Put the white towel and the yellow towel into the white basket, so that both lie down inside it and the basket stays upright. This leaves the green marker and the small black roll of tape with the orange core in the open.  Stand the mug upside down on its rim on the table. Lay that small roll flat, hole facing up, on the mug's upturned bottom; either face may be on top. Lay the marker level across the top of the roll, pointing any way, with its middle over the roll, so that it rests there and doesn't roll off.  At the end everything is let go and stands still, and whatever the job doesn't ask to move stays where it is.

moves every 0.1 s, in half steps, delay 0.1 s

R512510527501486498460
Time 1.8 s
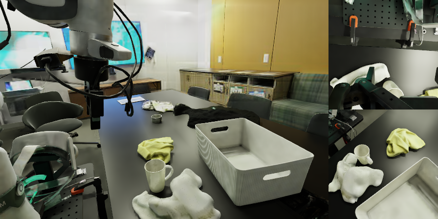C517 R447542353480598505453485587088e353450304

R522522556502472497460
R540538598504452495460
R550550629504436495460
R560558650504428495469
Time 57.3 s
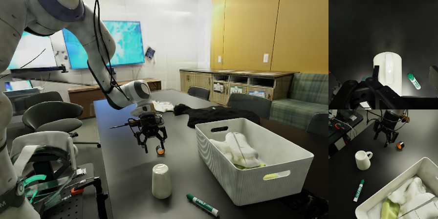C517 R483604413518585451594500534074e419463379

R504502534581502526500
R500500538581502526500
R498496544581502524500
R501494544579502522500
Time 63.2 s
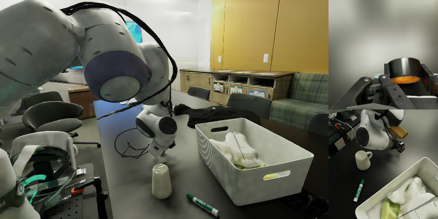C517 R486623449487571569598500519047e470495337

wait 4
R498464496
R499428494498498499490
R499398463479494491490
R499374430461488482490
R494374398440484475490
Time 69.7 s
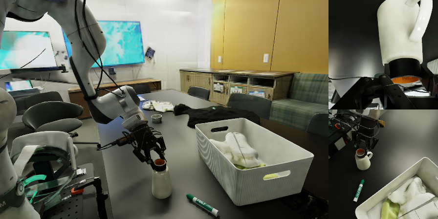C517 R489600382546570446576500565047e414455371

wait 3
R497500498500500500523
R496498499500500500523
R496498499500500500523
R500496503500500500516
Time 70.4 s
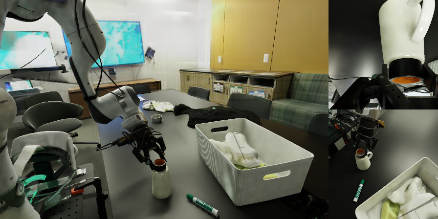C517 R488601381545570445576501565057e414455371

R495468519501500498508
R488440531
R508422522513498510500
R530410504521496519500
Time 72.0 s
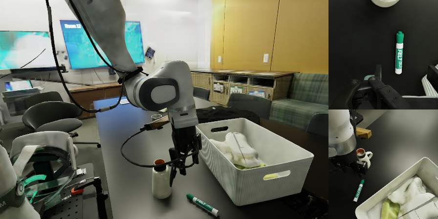C517 R517594364509599494569498573069e432449344

R548586487512494520500
R535584497508496516500
R521562509503498512500
R515538517501500508500
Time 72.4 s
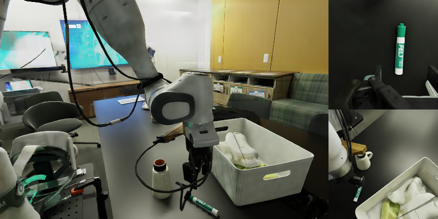C517 R522603360503600500567498574069e440454343

R515520517
R513510513
R511508509
R509508507
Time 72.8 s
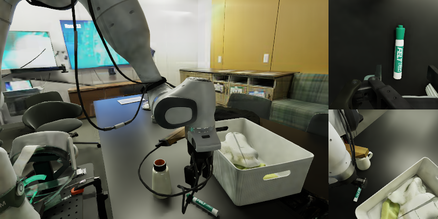C517 R523605361502600500567498575069e443457344

R506510505
R505508504
R502506501
hold
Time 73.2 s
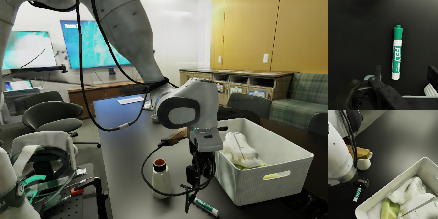C517 R524606362500600500567500575069e444458344

hold
hold
hold
hold
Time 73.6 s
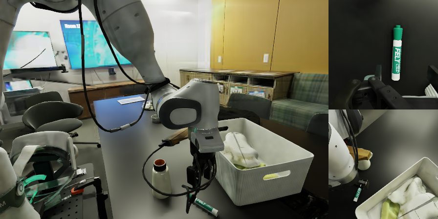C517 R524607362500600500567500574069e444458344

hold
hold
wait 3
R498520499500500500475
R498542499500502500475
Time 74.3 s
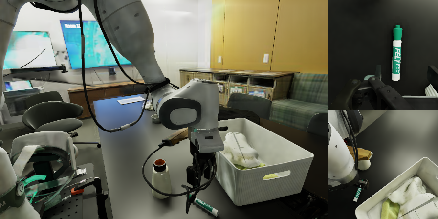C517 R524607362500600500567500574068e445458344

R500562497500502500478
R502578497498502499487
R510580500
R516576502
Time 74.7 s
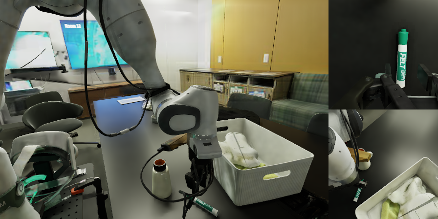C517 R521614361497600499568503574045e448462345

R519570505502502494500
R520566503502502494500
R520556503502500494500
R519546502502500494500
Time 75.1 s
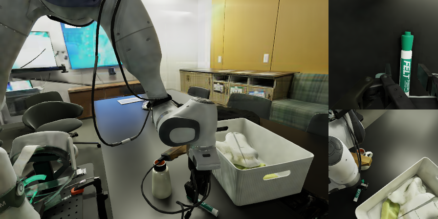C517 R521622361497600499568503573045e452467347

R519534502502500494500
R519522502502500494500
R518516504502500494500
R516512502502500494500
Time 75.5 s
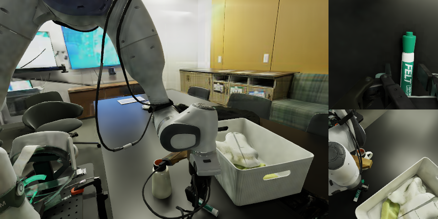C517 R522625361497600499568503573045e454469347

R515512504502500494500
R513512503502500494500
R512512502
R508510499
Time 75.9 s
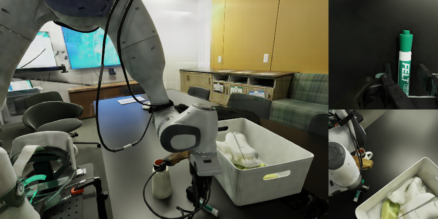C517 R523626362499600500569501573045e455470347

R504506498
hold
hold
hold
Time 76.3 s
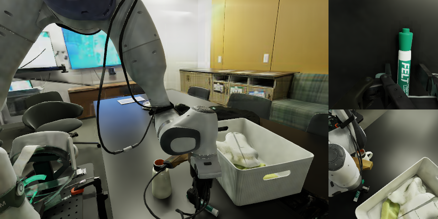C517 R524627362500600500569500573045e455471347

hold
hold
hold
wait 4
R497496500500500500460
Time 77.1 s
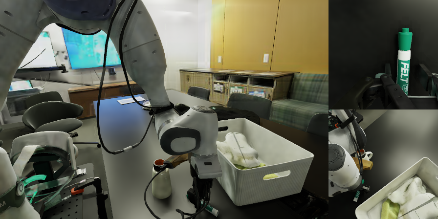C517 R524627362500600500568500573045e455471347

R497496500500500500460
R497496500500500500460
R497496500500500500467
R497496500500500500476
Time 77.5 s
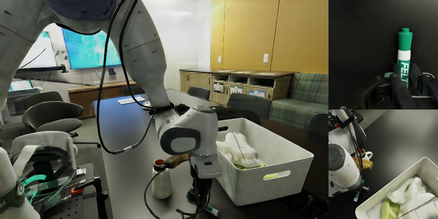C517 R524627362500600500568500573017e455471347

R497496500500500500482
R498498499500500500483
R498498499500500500483
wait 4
R497468500
R496436502
R480392509
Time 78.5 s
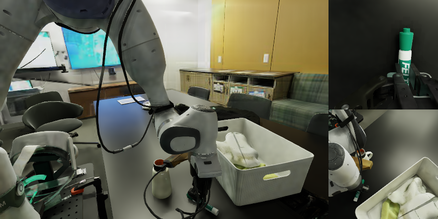C517 R524624362501600501568499573017e453468347

R461358517
R434340529
R414334534496500505490
R396342540495502503490
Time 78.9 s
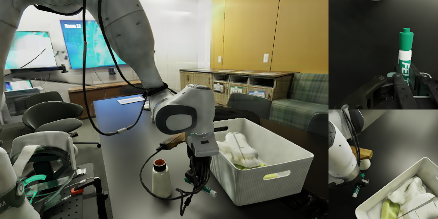C517 R520604367501600503567497574017e441456344

R385352542495502503490
R373376547493502502490
R364398553493502502490
R365440551493504502490
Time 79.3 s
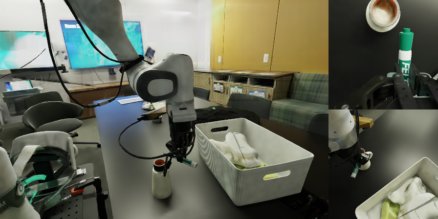C517 R504585377500600502567498574017e423444339

R369474552494504501490
R408508532494504501490
R446532516494504501490
R485528503
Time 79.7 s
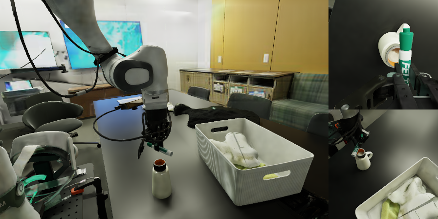C517 R486583384498600501567500574017e413440337

R507520498
R516512500
R519508502
R519508502
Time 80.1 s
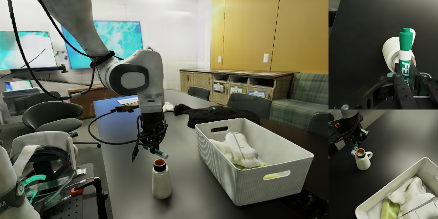C517 R485585383498600501567500574017e413440337

R519508502
R516508502
R513506503
R510504503
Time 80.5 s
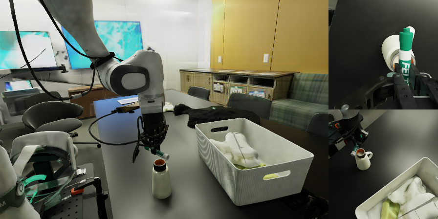C517 R486585383500600500568500573017e413440337

R506500505
R503498505
R500498503
hold
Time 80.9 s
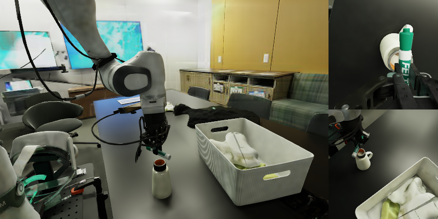C517 R487586384500600500568500573017e414441338

R497498498
R497498498
R497498498
R497498498
R496498499
R496498499
R496498499
R498514496
R502528494
R503538492
R505544494
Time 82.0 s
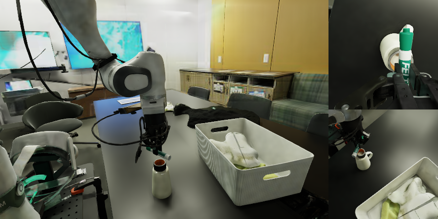C517 R487587383499600499568501573017e415441339

R507542498
R507536501
R508530503
R508524503
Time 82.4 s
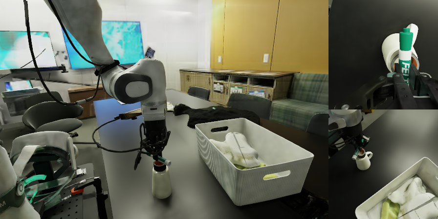C517 R487592382499600498569502573017e419443341

R508516503
R509512505
R509508505
R509506505
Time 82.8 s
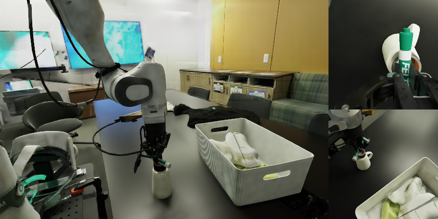C517 R487594382499600498569502573017e420443342

R509506505
R509506505
R506506505
R505504504
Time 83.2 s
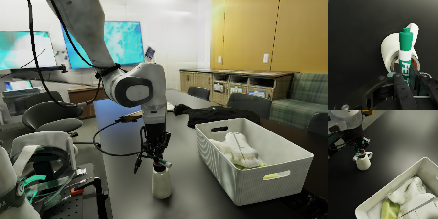C517 R487594383500600499568501573017e420443342

hold
hold
hold
hold
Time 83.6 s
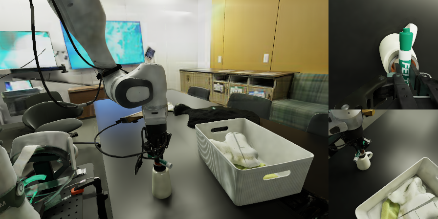C517 R488594383500600500568500573017e421444343

hold
R498498499500500500533
R498498499500500500533
R497498500500500500533
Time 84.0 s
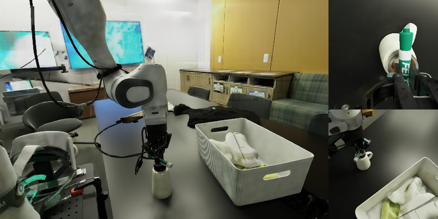C517 R488594383500600500568500573025e421444343

R497498500500500500524
R497476500500500500515
R497456500500500500507
R496424499
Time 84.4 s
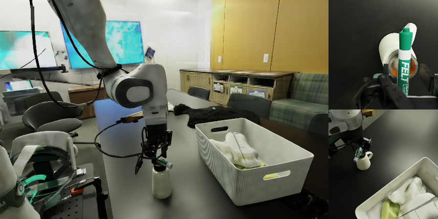C517 R489594383500600500568500573049e419443342

R492398497
R489372494
R487356490
R486374486
